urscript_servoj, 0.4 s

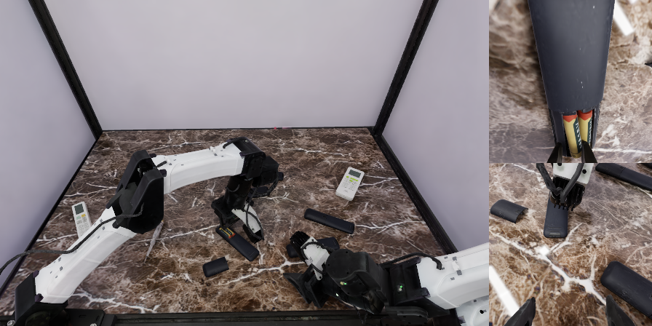R joints 81 72 13 21 23 16, 129 -125 56, 54 62 -57, 75 -66 0, 57. L joints -54 151 138 -93 -4 78, 265 52 24, -10 26 -96, -72 65 25, 17. Camera -174 -20 663, 73 3 -68, 4 -100 -1
servoj([1.4066, 1.2640, 0.2208, 0.3704, 0.4015, 0.2877]) # right
rq_move(103) # right
servoj([-0.9481, 2.6362, 2.4105, -1.6189, -0.0778, 1.3641]) # left
rq_move(210) # left

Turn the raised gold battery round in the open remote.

rq_move(100) # right
servoj([-0.9481, 2.6362, 2.4125, -1.6210, -0.0787, 1.3644]) # left
rq_move(240) # left
